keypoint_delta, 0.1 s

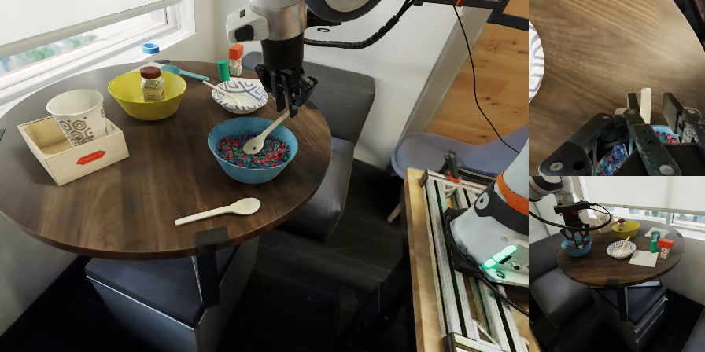R 78 284 539, 22 96 19, 74 -4 -67, 30. Camera 379, 7 67 74, 99 -10 0

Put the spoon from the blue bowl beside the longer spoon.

R504512499496499504490503511
